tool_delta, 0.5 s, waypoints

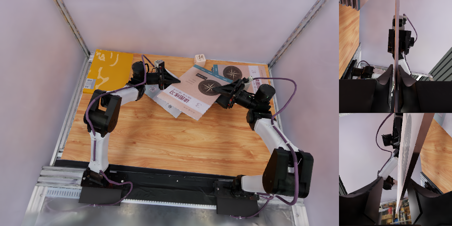R 208 665 397, -80 13 58, 1 98 -20, 44. L 52 712 479, 100 1 9, -2 -96 29, 5. Camera 921, 2 91 41, 100 -2 0

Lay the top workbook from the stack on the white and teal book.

R512521462489507512516 L514493489498532506495
